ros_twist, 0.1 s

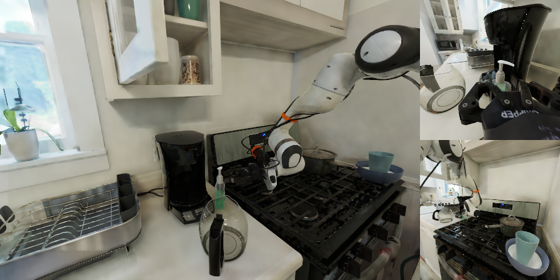R 605 295 132, 38 92 -12, 92 -38 -1, 56. Camera 50 669 453, 85 -48 -22, -50 -87 -4

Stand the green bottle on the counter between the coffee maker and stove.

twist: {linear: {x: -0.054, y: -0.128, z: 0.064}, angular: {x: 0.02, y: 0.01, z: 0.01}}
gripper: {position: 0.065}
